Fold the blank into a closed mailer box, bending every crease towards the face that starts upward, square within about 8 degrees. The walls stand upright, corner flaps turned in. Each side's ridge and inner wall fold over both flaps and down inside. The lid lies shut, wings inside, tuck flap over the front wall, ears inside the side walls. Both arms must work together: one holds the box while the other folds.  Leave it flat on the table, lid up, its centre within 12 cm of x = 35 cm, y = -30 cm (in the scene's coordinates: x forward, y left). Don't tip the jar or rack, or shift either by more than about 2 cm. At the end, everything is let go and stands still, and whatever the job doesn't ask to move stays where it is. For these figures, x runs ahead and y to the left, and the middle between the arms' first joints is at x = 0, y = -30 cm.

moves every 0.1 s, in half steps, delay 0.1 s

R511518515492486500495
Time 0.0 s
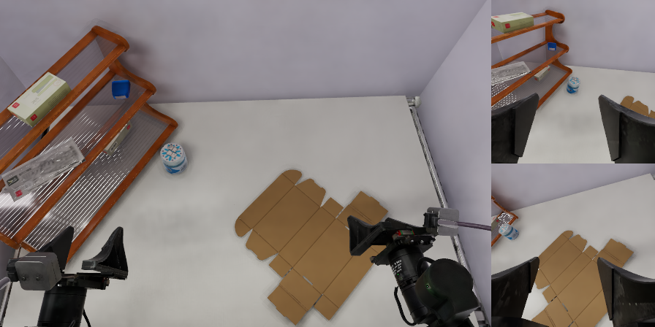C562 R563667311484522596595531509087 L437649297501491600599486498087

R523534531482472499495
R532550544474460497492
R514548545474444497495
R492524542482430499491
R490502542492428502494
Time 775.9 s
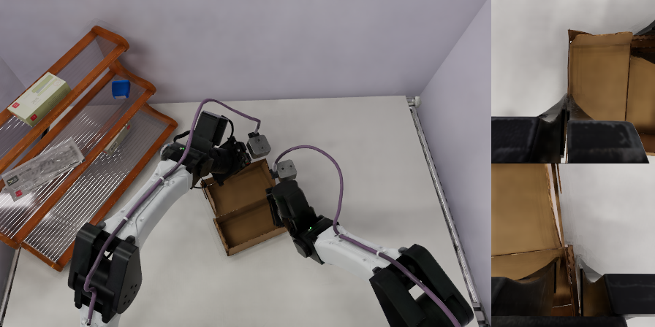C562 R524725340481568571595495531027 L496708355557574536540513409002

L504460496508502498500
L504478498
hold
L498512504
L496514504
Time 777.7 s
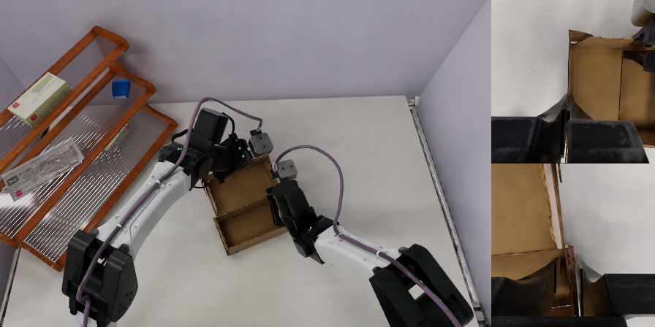C562 R524725340481568571595495530027 L498702354558572539539517409002

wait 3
L498498502
L498498504
L498498506
L498496506
L498492508
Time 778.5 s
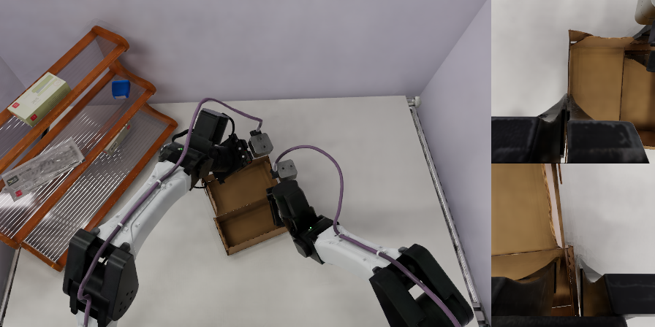C562 R524725340481568571595495530027 L497703354558572538539517409002

L500486506
L500484506
L500482504
L500482504
L500482504
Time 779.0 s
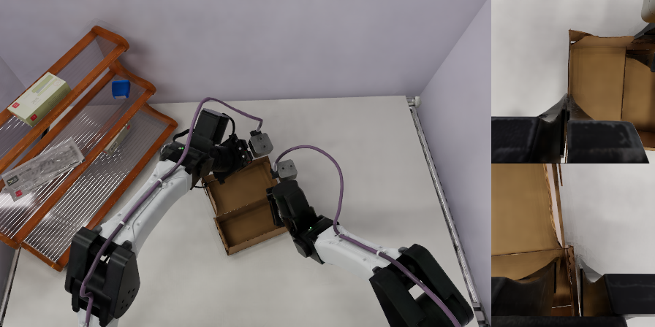C562 R524725340481568571595495530027 L497704355558572538539516409002

L498482504
L500482504
L500486504
L502488504
L500490504
L500492504
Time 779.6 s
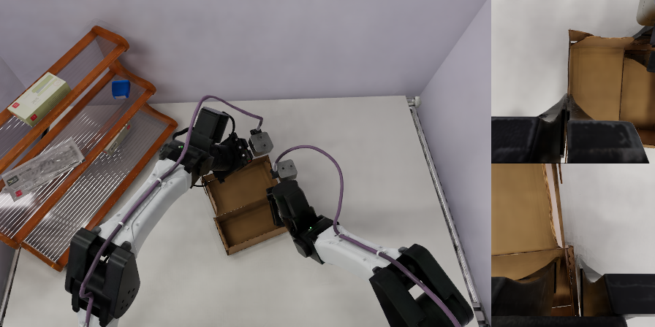C562 R524725340481568571595495530027 L497703355558573537539516409002

L500492504
L502494504
L502492504
L502494504
L502494504
L502494504
L502494504
L500494504
L500494504
L502494504
L502494504
L502494504
L500496504
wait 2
L500498504
L500498506
L500498508
L500500508
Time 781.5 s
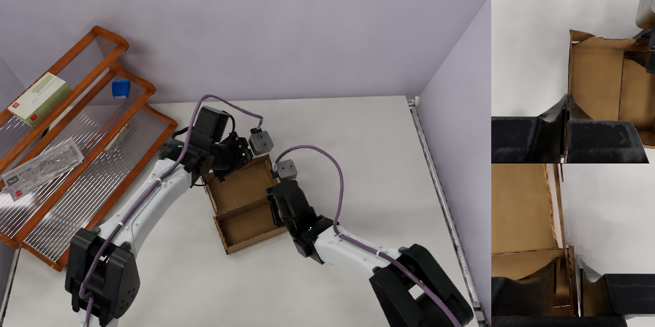C562 R524725340481568571595495530027 L498702355558572538539516409002

L500504506
L498508502
L498512502
L498512500
L498512500
